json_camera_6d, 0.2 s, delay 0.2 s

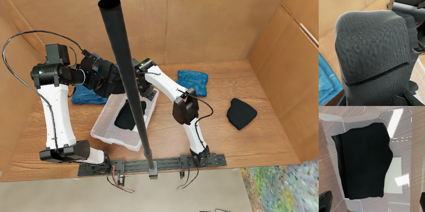R -101 -56 902, -18 46 87, 90 43 -4, 91. L -252 -123 695, 42 -15 90, 81 52 -29, 50. Camera 926, -1 -52 -85
{"right": {"position": [-0.101, -0.056, 0.902], "rotation": [0.391, -0.779, 0.490, 0.903, 0.428, -0.040], "gripper": 0.091}, "left": {"position": [-0.252, -0.123, 0.695], "rotation": [0.420, -0.844, -0.333, 0.806, 0.515, -0.291], "gripper": 0.050}}

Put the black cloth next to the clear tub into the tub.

{"right": {"position": [-0.045, -0.064, 0.907], "rotation": [0.416, -0.782, 0.464, 0.904, 0.411, -0.118], "gripper": 0.092}, "left": {"position": [-0.216, -0.104, 0.706], "rotation": [0.532, -0.790, -0.306, 0.725, 0.611, -0.317], "gripper": 0.010}}
